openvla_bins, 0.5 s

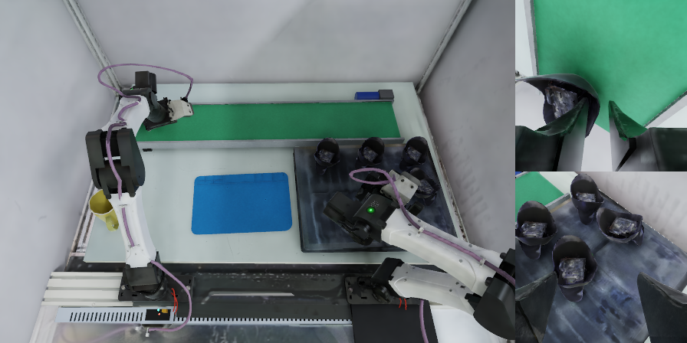R 344 62 847, 67 -51 54, 73 57 -37, 84. L -346 -164 1118, 2 7 100, 29 96 -7, 20. Camera 950, -2 -50 -86

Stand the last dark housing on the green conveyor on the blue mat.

128 128 128 128 128 128 255 128 128 128 128 128 128 50
